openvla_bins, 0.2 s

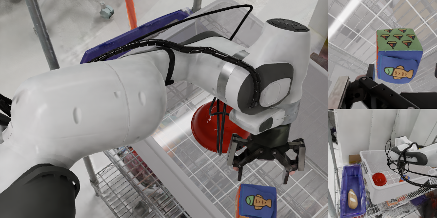R 203 149 849, 1 84 55, 99 6 -11, 88. Camera 907, 0 -55 -83

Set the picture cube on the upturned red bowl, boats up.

126 140 135 128 128 129 255
